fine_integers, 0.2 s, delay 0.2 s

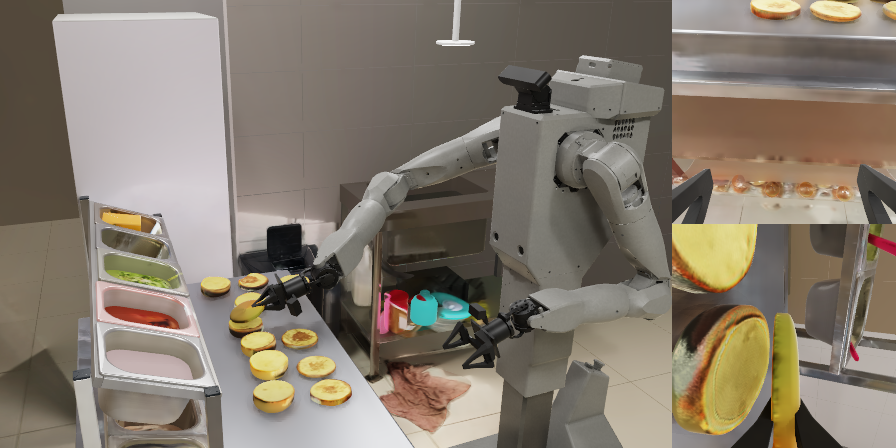R 876 -101 69, 95 -1 -31, 31 -1 95, 8. L 451 245 17, 93 -1 -35, 0 -100 2, 89. Base. Camera 1274 1470 895, -35 -87 -34, -93 37 0
87586,-10054,6880,14548,14209,10398,757,45079,24518,1668,25707,199,17736,8941,0,0,0

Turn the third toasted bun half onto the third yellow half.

87781,-10043,6314,14513,14230,10272,632,45103,24519,1694,25702,199,17743,8933,0,-8,2
